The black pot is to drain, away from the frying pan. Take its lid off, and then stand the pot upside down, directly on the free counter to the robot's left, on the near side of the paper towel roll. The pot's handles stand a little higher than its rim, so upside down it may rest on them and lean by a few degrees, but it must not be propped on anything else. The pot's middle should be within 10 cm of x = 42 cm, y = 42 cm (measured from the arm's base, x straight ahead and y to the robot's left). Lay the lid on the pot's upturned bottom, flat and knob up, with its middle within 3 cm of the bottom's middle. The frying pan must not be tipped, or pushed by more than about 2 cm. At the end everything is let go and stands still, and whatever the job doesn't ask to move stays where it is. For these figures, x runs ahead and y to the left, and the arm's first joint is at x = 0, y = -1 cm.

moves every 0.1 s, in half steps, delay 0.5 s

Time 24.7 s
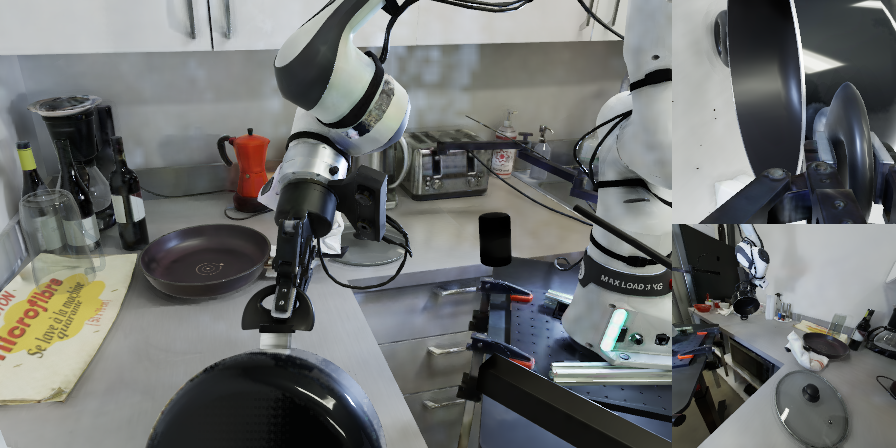C524 R488584372486555418493417445021e586469429

R521618535486490496490
R515622526489488497490
R513630521492488497490
R512634513495486497490
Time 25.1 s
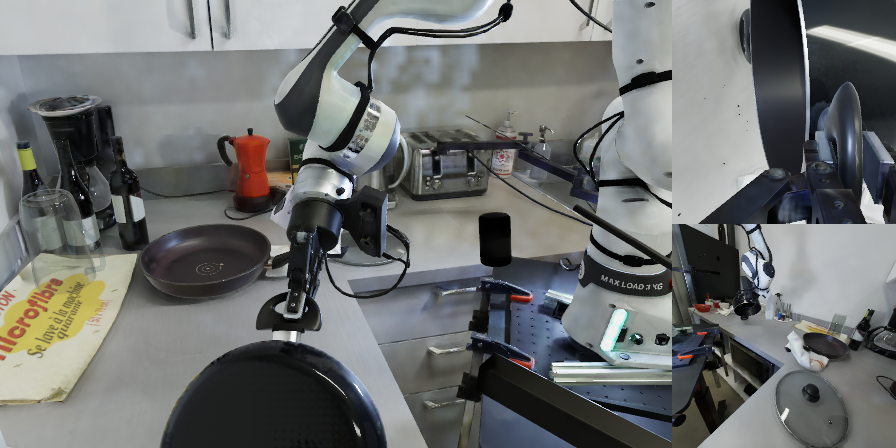C524 R489594386484548414494413452021e578473434

R513638512499486496490
R514640506502486496475
R514636504503486495474
R516628499504486496472
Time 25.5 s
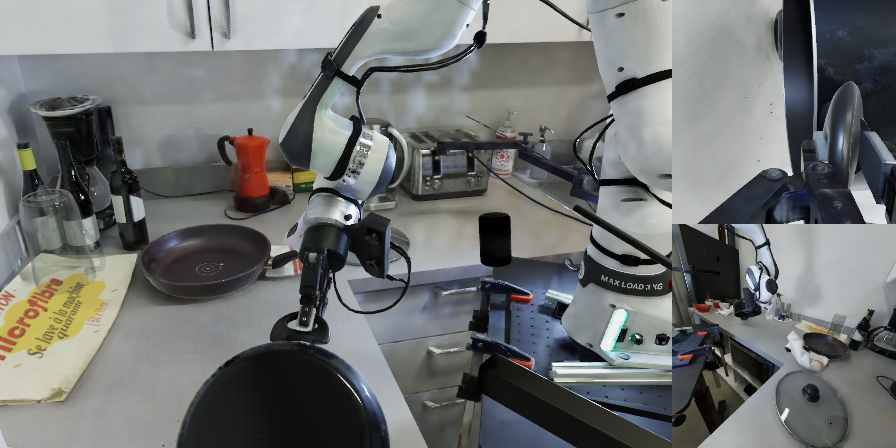C524 R491608396483543412494410457023e568480441

R514622498504486496471
R514612495504486496469
R516606494504486496468
R516596491504486496467
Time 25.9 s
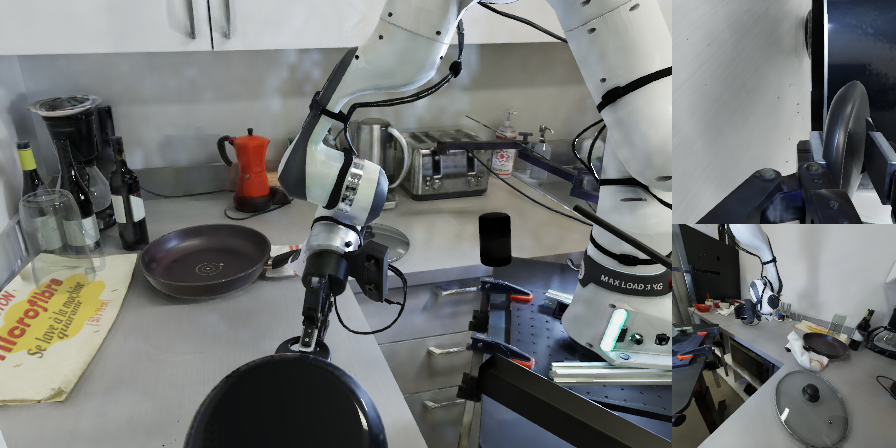C524 R492621401483541410494409460029e559490446

R515586490504486496466
R516568488504486496465
R516554485506486498490
R518542484506486498490
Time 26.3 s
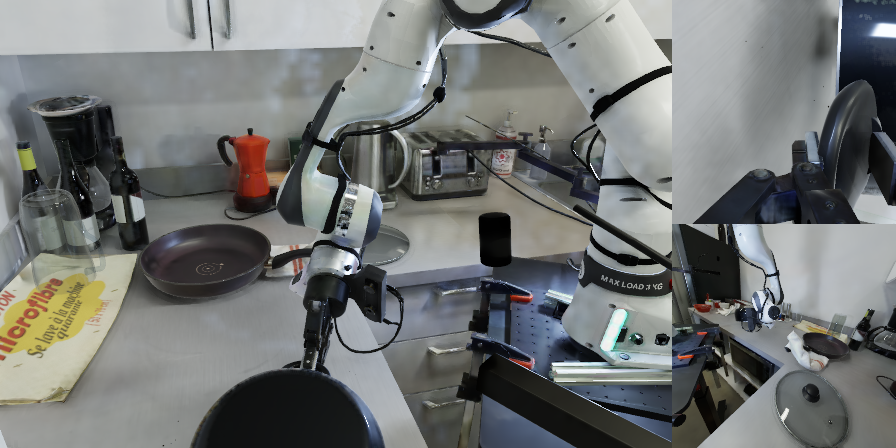C524 R492633403483540410493408460033e552498449

R518536484504486496490
R518534484504488496490
R518534484504488496490
R521532484504488496490
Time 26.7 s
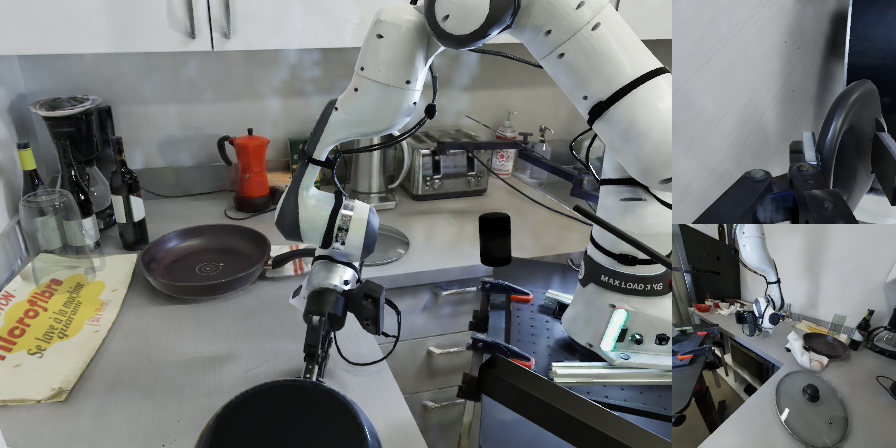C524 R491640404483540410493408460036e549504450

R521528484504488496490
R516518488504492496490
R509506495
R503496500
